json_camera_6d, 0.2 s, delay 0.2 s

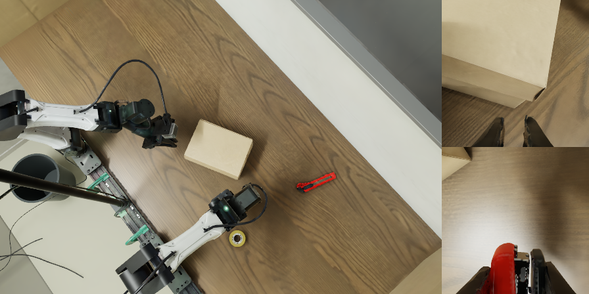R 32 186 1123, 6 -1 100, 59 80 -3, 29. L -157 -12 1136, 72 41 56, -16 88 -44, 10. Camera 1225, 0 -23 -97
{"right": {"position": [0.032, 0.186, 1.123], "rotation": [0.803, -0.593, -0.055, 0.593, 0.805, -0.032], "gripper": 0.029}, "left": {"position": [-0.157, -0.012, 1.136], "rotation": [0.674, -0.224, -0.704, -0.163, 0.884, -0.437], "gripper": 0.010}}

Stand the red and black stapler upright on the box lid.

{"right": {"position": [0.014, 0.117, 1.081], "rotation": [0.808, -0.587, -0.045, 0.580, 0.782, 0.227], "gripper": 0.024}, "left": {"position": [-0.138, -0.004, 1.103], "rotation": [0.703, -0.424, -0.571, -0.012, 0.796, -0.605], "gripper": 0.020}}
